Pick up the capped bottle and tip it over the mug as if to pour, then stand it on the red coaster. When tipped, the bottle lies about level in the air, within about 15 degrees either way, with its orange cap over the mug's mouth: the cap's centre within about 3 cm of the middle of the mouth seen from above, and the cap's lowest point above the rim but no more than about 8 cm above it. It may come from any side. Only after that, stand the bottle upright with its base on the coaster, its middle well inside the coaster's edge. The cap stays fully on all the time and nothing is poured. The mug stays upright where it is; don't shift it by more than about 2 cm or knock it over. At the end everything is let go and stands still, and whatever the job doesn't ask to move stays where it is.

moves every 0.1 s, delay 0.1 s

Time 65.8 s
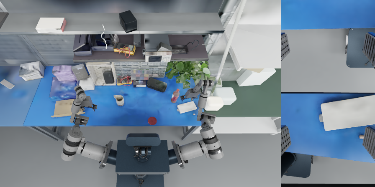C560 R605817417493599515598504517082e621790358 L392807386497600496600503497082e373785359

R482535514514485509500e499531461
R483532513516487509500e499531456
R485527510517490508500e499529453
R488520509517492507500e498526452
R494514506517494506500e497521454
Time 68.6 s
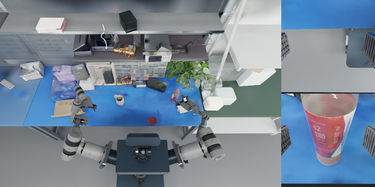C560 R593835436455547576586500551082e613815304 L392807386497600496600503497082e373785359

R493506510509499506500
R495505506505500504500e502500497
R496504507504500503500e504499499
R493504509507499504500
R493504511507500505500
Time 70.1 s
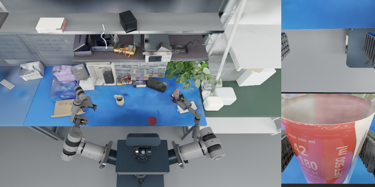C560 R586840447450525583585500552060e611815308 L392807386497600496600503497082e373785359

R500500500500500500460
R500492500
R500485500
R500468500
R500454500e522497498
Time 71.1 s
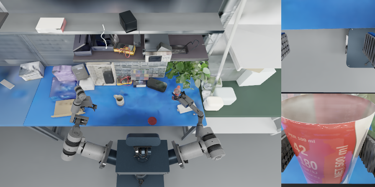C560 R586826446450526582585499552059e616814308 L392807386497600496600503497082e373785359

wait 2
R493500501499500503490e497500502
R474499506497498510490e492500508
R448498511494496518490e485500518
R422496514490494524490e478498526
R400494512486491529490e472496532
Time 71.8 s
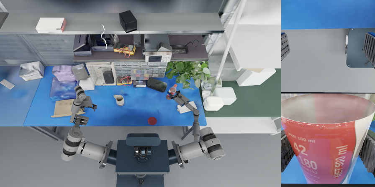C560 R570826450442521579581520554059e612814313 L392807386497600496600503497082e373785359

R382490507483489532490e466493537
R368487498479487531490e462489539
R361487486475484528490e459484541
R361488475473483524490e458480541
R365491462472483519490e457476538
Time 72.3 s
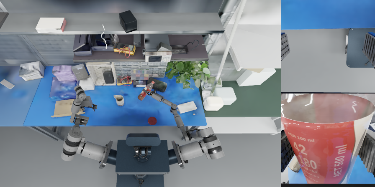C560 R503822449418509557541579546059e593808332 L392807386497600496600503497082e373785359

R377496453472483512490e458473534
R392503449474484506490e459470531
R411508451477488501490e463470526
R431511457481491497490e467471521
R449512464486493496490e471473517
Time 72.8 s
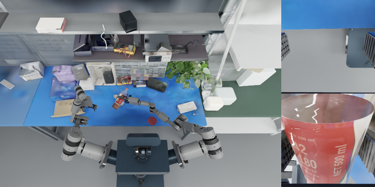C560 R442825422405518525520598503059e572793350 L392807386497600496600503497082e373785359

R465513474489495495490e477477512
R478510484492497495490e482483508
R488505492496499497490e491491504
R496502497e497496502
hold
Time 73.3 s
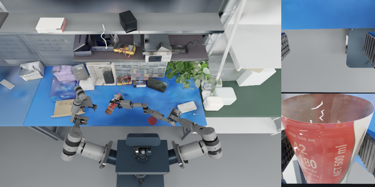C560 R432829415406527519526596492059e563785354 L392807386497600496600503497082e373785359

hold
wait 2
R502499500501500501490e502502499
R507497499505498502490e509508497
R516495498509497503490e517515494
R527493500513497504490e527523490
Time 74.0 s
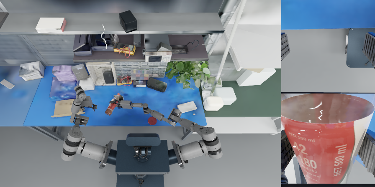C560 R433827414404523518523597498059e565787353 L392807386497600496600503497082e373785359

R539493500517497505490e534528485
R550492501521498505490e540531479
R561495501526499503490e545532473
R571500498529500500490e549531467
R578501494532500497490e551528462
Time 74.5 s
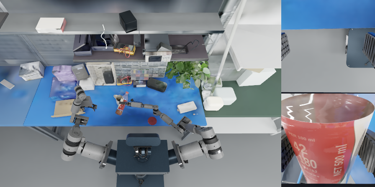C560 R462822412402508519516587546059e588802340 L392807386497600496600503497082e373785359

R582505488534500494490e552524458
R583510481534500491490e551519454
R579513474533499488490e549514452
R573515470531497486490e545508454
R565516467528496485490e540503456
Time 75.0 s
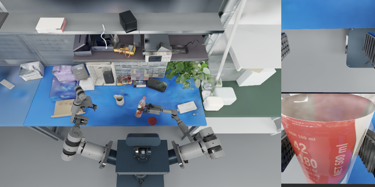C560 R504826400403513521524536590059e613812318 L392807386497600496600503497082e373785359

R555515467524496486490e535500460
R544513470519496488490e528498467
R531510477514496490490e520497476
R518506487508498494490e511498487
R507502495503499498490e504499495
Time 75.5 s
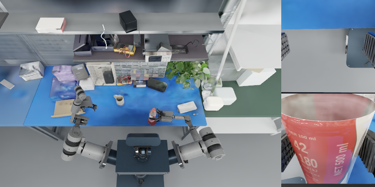C560 R524832386405526520521501598059e626811302 L392807386497600496600503497082e373785359

R501501499
hold
hold
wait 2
R500506500
R500512500
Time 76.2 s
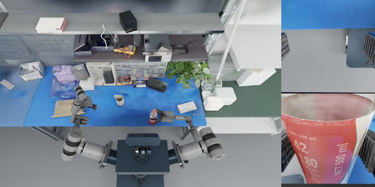C560 R525833386406526520520499598059e627811301 L392807386497600496600503497082e373785359

R500514500499501500490
R500510500
R500507500
R500506500
R500504500
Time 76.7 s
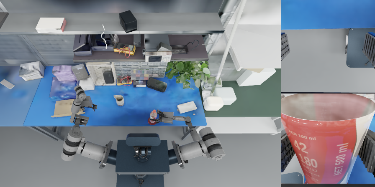C560 R525839387406527521521500598059e625812301 L392807386497600496600503497082e373785359

R500503500
R499502500500500500523
R499500500500500500523
R500500500500500500521
R500500500500500500509
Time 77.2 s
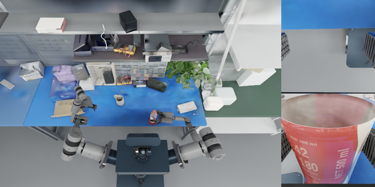C560 R525839387406527521521500598079e626812301 L392807386497600496600503497082e373785359

hold
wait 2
R519486496
R538472492
R545470491
R545472491
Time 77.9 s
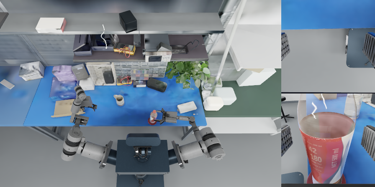C560 R534830385405525520521500598080e632810299 L392807386497600496600503497082e373785359

R526484495
R507498498
hold
hold
hold
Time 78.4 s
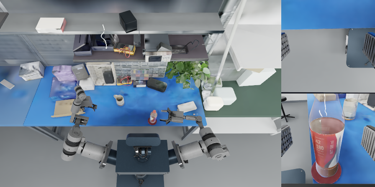C560 R544824383406526521521499598080e640806296 L392807386497600496600503497082e373785359

hold
hold
hold
hold
hold
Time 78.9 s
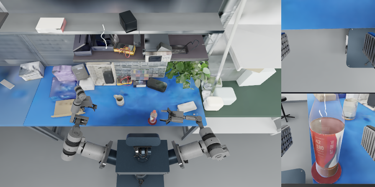C560 R544824383406526521521499598080e640806296 L392807386497600496600503497082e373785359

hold
hold
hold
hold
hold
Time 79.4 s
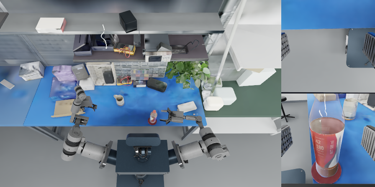C560 R544824383406526521521499598080e640806296 L392807386497600496600503497082e373785359

done
